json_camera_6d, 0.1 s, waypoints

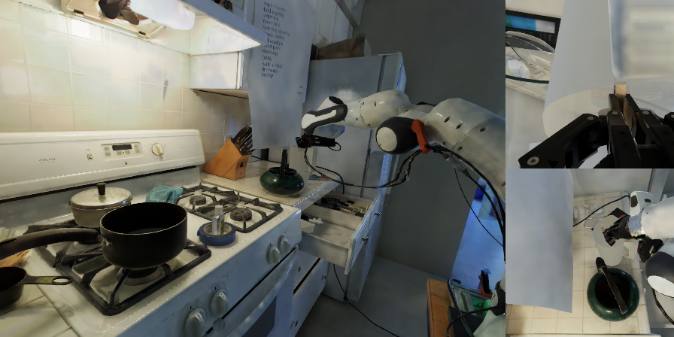R 256 -103 1315, -29 55 79, -94 1 -35, 9. Camera 544, 8 -97 -22
{"arm": {"position": [0.256, -0.103, 1.315], "rotation": [0.197, 0.836, -0.512, -0.937, 0.008, -0.348], "gripper": 0.009}}

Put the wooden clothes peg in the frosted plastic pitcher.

{"arm": {"position": [0.256, -0.104, 1.315], "rotation": [0.189, 0.837, -0.513, -0.940, 0.003, -0.341], "gripper": 0.000}}
